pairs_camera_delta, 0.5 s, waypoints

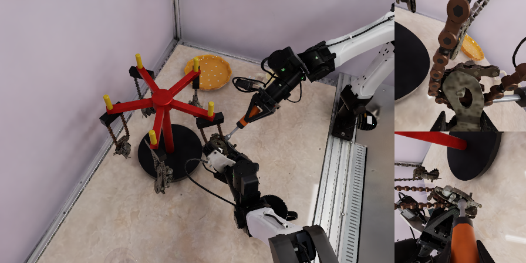R 157 -39 873, -67 69 26, 39 4 92, 24. L 83 54 883, -23 -64 73, 70 -63 -33, 35. Camera 885, 0 -55 -83

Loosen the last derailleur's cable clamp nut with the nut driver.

R: position x=-1 y=-2 z=-1 rotation rx=+0.0 ry=+0.4 rz=+0.1 grip=-24 | L: position x=-3 y=+1 z=+0 rotation rx=+0.0 ry=-0.5 rz=-0.3 grip=-34
